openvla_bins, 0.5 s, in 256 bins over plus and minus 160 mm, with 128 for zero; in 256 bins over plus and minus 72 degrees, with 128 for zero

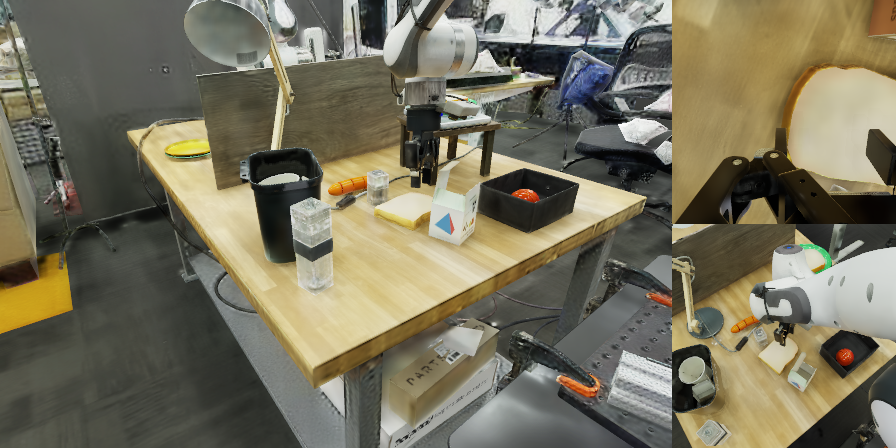R 197 -97 946, 3 97 25, -55 22 -81, 61. Camera 420, -4 -89 -46

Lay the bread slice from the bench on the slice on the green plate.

129 143 134 128 128 128 180
